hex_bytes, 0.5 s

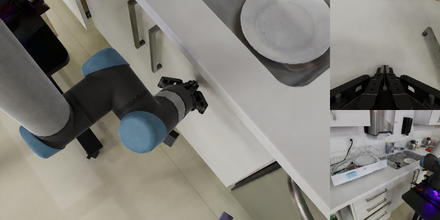R 65 810 314, 38 72 58, -83 -1 56, 1. Camera 662, 0 95 30, 100 0 0

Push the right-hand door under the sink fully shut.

7F57FA80B800800800FF9
